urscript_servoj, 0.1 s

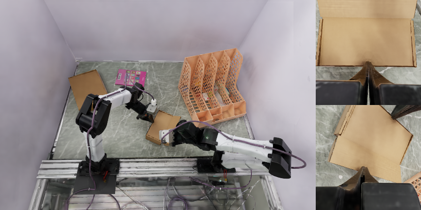R joints 65 57 32 -20 4 -38, 148 -70 98, 36 61 -70, 88 2 48, 0. L joints -28 109 70 -49 58 85, 238 33 70, -38 -76 -52, -90 43 2, 0. Camera -183 45 949, 51 -5 -86, -2 -100 4
servoj([1.1297, 1.0011, 0.5548, -0.3412, 0.0641, -0.6622]) # right
rq_move(255) # right
servoj([-0.4897, 1.8946, 1.2172, -0.8498, 1.0096, 1.4897]) # left
rq_move(255) # left

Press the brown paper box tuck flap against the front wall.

servoj([1.1203, 0.9884, 0.5004, -0.2970, 0.0542, -0.6719]) # right
servoj([-0.4931, 1.8967, 1.2190, -0.8501, 0.9898, 1.5005]) # left
